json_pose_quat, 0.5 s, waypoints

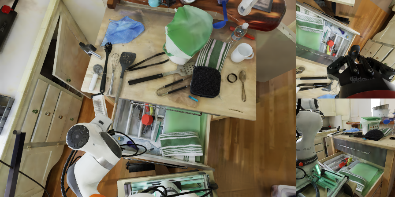R 366 310 109, 2 5 -100, -14 99 5, 28. Camera 342 88 914, 23 -2 -97, -9 -100 0
{"arm": {"position": [0.366, 0.310, 0.109], "rotation": [0.013, -0.072, 0.997, 0.025], "gripper": 0.028}}

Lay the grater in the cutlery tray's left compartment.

{"arm": {"position": [0.330, 0.311, -0.086], "rotation": [-0.004, -0.012, 1.000, 0.028], "gripper": 0.000}}
